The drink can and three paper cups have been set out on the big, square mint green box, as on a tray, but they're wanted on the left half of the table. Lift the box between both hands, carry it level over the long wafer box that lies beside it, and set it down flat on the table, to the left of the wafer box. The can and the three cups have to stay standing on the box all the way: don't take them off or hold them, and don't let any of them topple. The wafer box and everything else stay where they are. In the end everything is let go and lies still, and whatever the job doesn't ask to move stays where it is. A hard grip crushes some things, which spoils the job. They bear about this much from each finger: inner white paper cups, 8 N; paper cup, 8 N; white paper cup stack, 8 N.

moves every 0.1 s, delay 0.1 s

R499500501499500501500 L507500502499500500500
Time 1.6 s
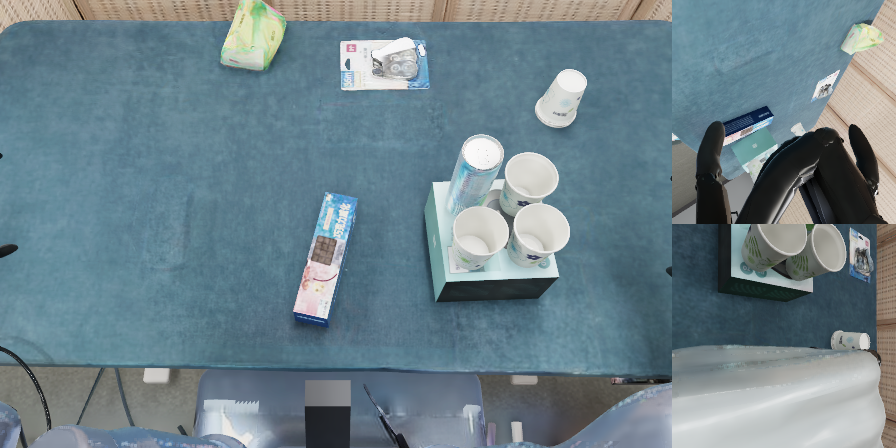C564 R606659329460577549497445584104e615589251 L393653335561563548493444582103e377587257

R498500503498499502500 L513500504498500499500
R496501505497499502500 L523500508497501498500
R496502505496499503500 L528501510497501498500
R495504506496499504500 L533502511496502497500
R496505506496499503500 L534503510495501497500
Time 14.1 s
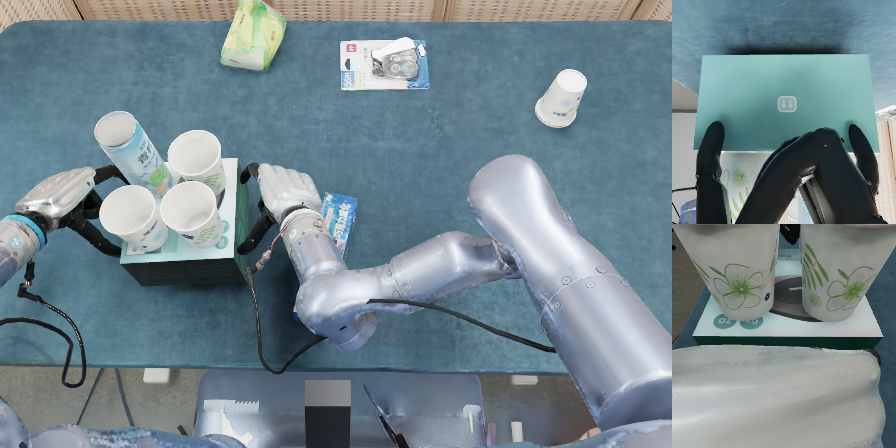C564 R463685347418557497496499600104e541612307 L419685346582557502497500600103e392585296

R482505493500496502500 L518508498501504496500
R484503493500496502500 L519506499501504495500
R485502493500496503500 L520504499501504495500
R485502493500496503500 L521504498501504496500
R486499493500496503500e492496500 L521500499501504496500
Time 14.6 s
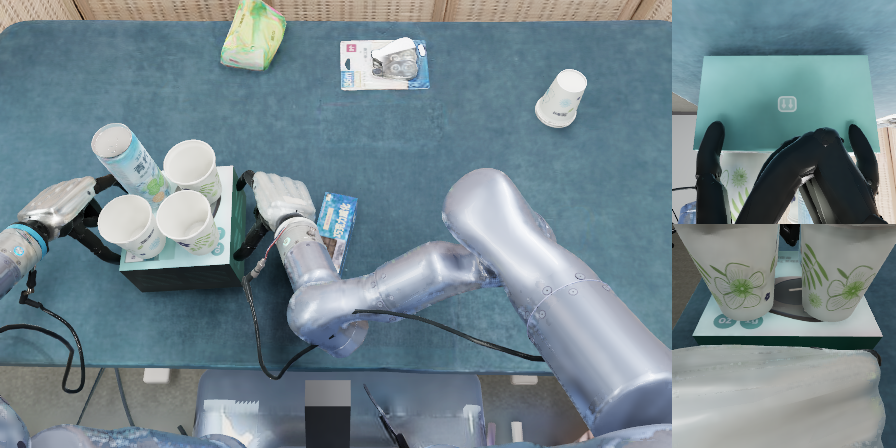C564 R462690346418557497495499600104e537613305 L417691346582558503497500600103e392591295

R487499493500496503500e491495500 L521501499501504496500
R486500494500496502500 L521502500501504496500
R486499494500496502500 L521501499500504496500
R487499492499496502500 L521501496500504496500
R488500491499496502500 L520502495499504496500
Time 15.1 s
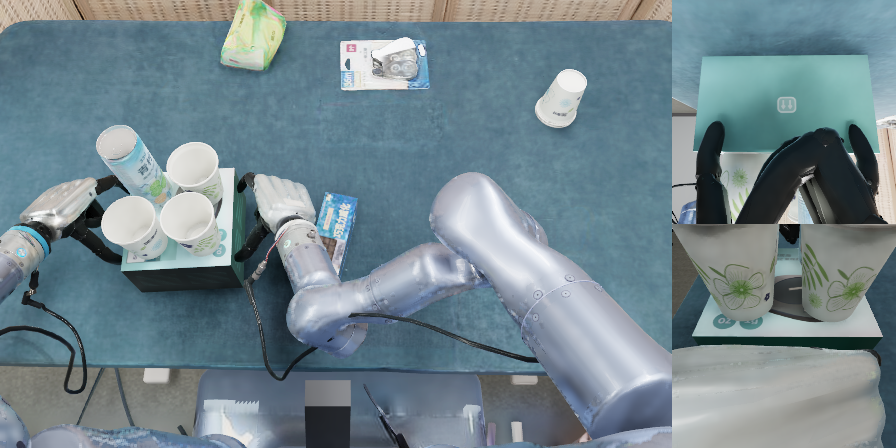C564 R462692347418557497495498600104e535613305 L417692347582558503497499600103e392592295

R488499491499496502500 L520502495499504496500
R487498491499496502500e494497500 L519502495499504497500
R487497491499496502500e495497500 L519501495499504497500
R487497491499496502500 L519501495499504497500
R487497491499496503500 L519501495499504497500
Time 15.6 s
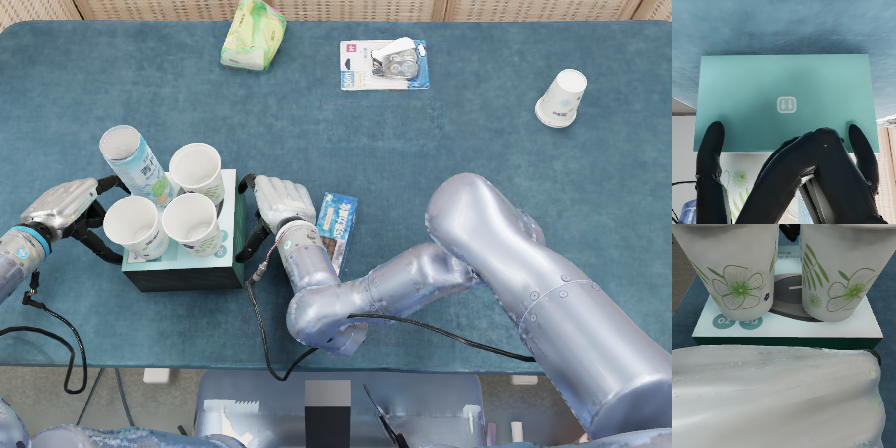C564 R462693347418558497495499600104e534613304 L417692347582557503497499600103e392593295

R487496491499496503500 L519501495499504497500
R487496491499496503500 L519501495499504496500
R487496491499496502500 L519501495499504496500
R490498492499497502500 L514502495499503498500
R492500494499498501500 L509503494499502499500
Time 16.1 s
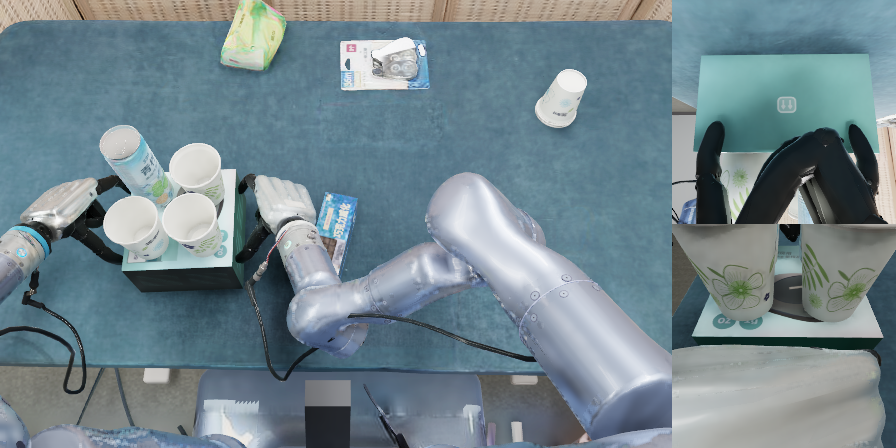C564 R462693347418558497495499600104e534613305 L417692347582557503497499600103e392593295

R495500495 L505503495
R497500497499499501500 L500503495499500499500
R502500498 L495503496
R507500499e502494504 L490503496499500501500
R516493500e508486509 L481495497
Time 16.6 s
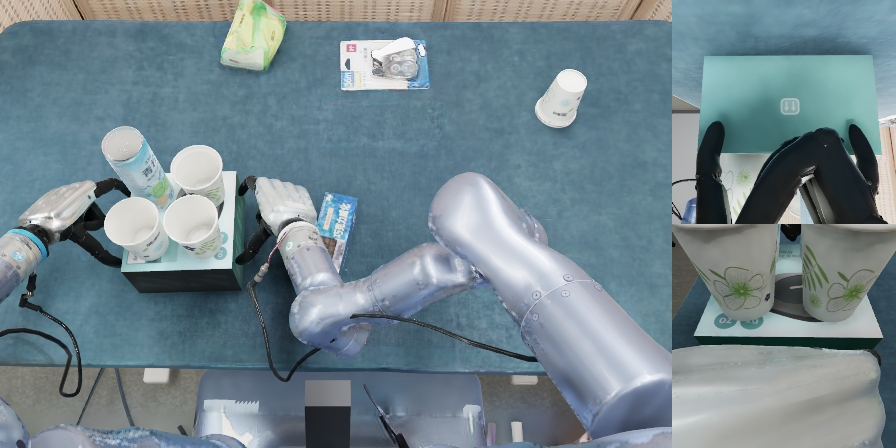C564 R462693346418557496495500600104e535612305 L416692345582557502498500600103e391592294

R523485501 L476486497
R526473503 L473474499
R525466502 L475467498
R520466502 L482466499
R514469502 L488469500
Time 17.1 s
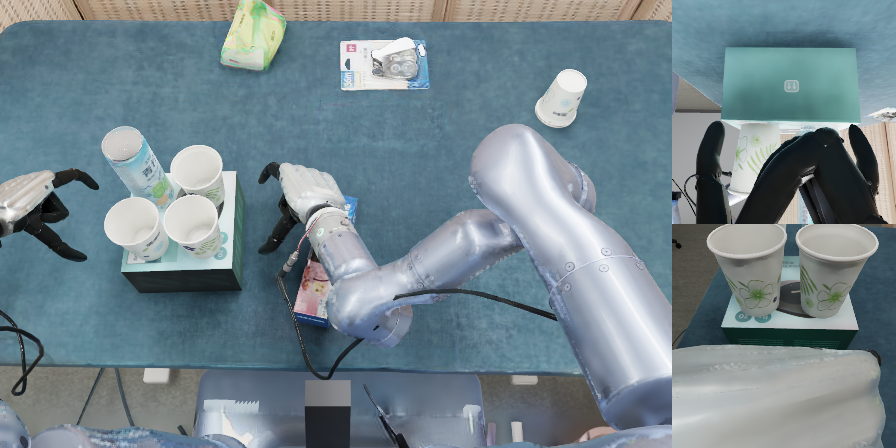C564 R473682346418557495494499600104e543602311 L405682344582557502497501600103e389584292

R507482501 L495482500
R502493501 L498494501
hold
hold
hold
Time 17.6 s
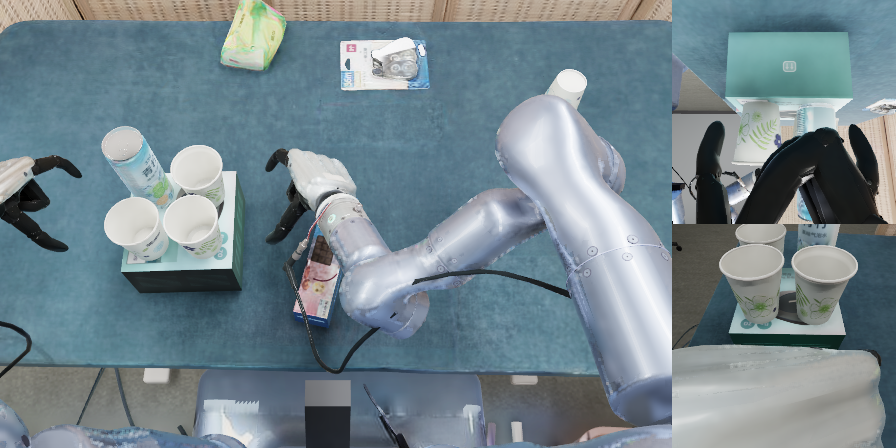C564 R475676347418557495494499600104e546596313 L402675345581558502498500600103e389577291

hold
hold
hold
hold
hold
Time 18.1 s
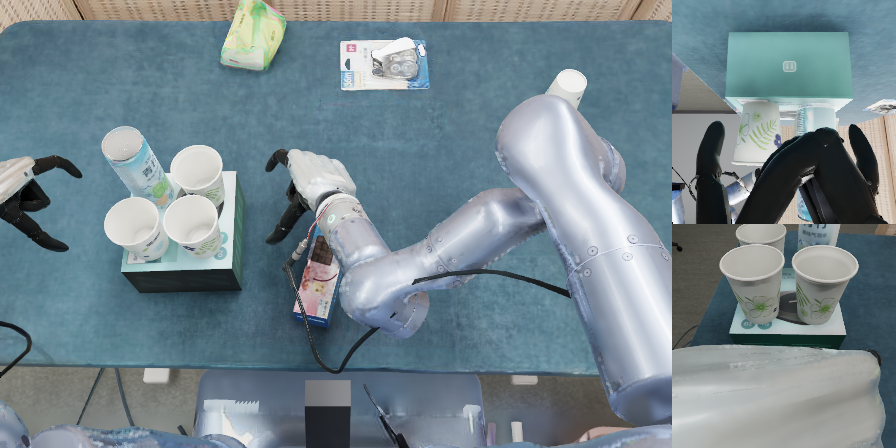C564 R475676347418557495494500600104e546596313 L403675345582558502498500600103e389577291

hold
hold
hold
hold
hold
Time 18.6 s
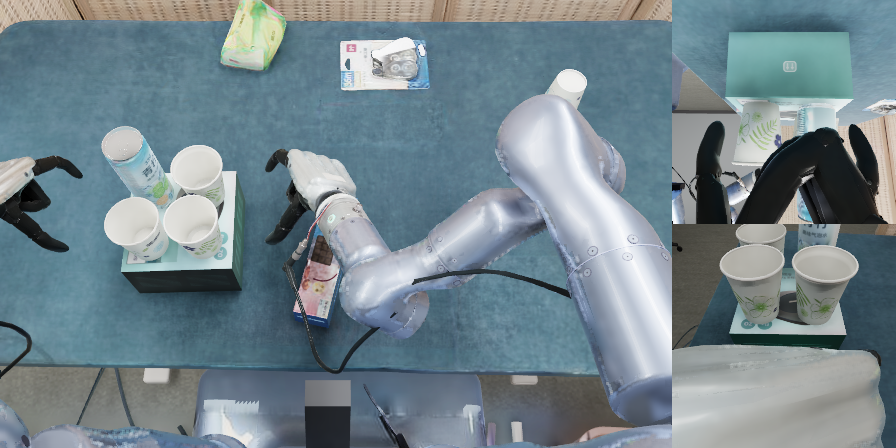C564 R475676347418557495494500600104e546596313 L403675345582558502498500600103e389577291

done
